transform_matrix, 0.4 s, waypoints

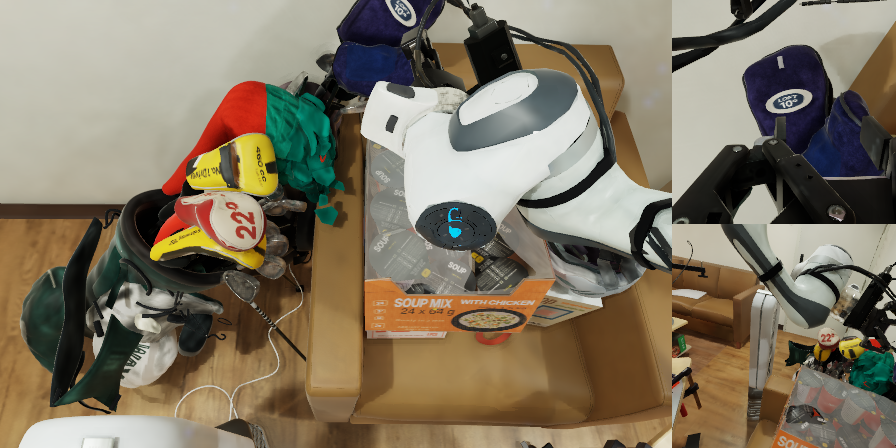R 749 -138 429, 76 -57 -32, -53 -26 -81, 57. Camera 389 243 906, 38 -24 -89, -54 -84 0
matrix: -0.373 -0.531 0.761 0.749 -0.781 -0.263 -0.566 -0.138 0.501 -0.806 -0.316 0.429; gripper: 0.057

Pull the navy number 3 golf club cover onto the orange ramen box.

matrix: -0.398 -0.306 0.865 0.739 -0.785 -0.375 -0.494 -0.125 0.475 -0.875 -0.091 0.330; gripper: 0.088
